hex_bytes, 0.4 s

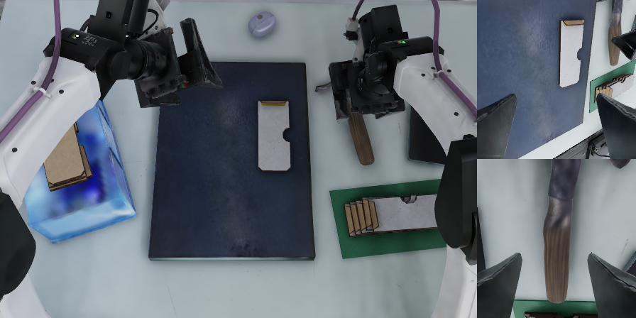R 230 827 445, -5 95 32, 99 0 14, 70. L -73 703 426, 51 76 41, 83 -56 1, 84. Camera 880, 0 92 39, 100 0 0

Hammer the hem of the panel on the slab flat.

7CF8098A08008008002E780080080080080080004A
